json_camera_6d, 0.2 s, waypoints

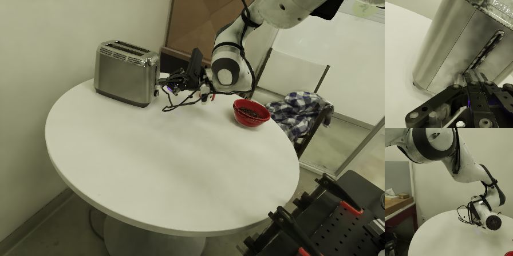R -122 -180 816, -95 -5 31, 21 -84 50, 1. Camera 433, 23 -80 -55
{"arm": {"position": [-0.122, -0.180, 0.816], "rotation": [-0.238, -0.535, -0.810, 0.207, -0.843, 0.496], "gripper": 0.001}}

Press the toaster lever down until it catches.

{"arm": {"position": [-0.123, -0.153, 0.831], "rotation": [-0.280, -0.526, -0.803, 0.188, -0.850, 0.492], "gripper": 0.000}}
